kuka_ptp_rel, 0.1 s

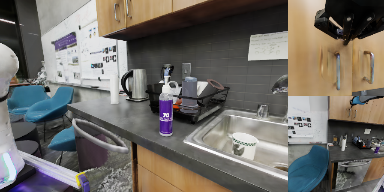R joints 7 -7 -4 -86 -43 134 45, 678 -62 690, 80 -44 -42, -48 -88 0, 1. Camera -172 -570 240, 90 38 -19, 38 -92 -3

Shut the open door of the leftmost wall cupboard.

PTP_REL {A1 -0.04, A2 -0.08, A3 0.02, A4 -0.12, A5 0.04, A6 0.05, A7 -0.02}
GRIP(1.6)
